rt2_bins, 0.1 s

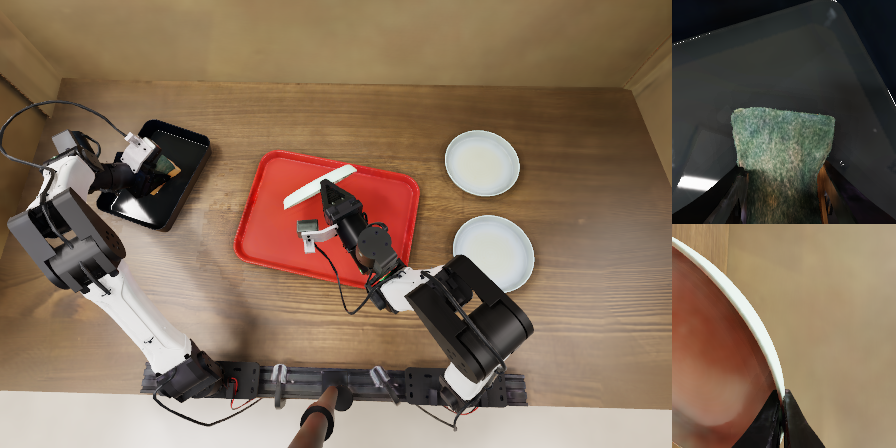R 375 24 176, 86 52 1, -1 1 100, 3. L 469 447 24, 48 -40 -78, -62 -78 2, 40. Camera 50 -14 874, 33 2 -94, 3 -100 -1

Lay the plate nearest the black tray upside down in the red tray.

0 128 128 128 127 127 129 255 128 128 128 128 128 128 255
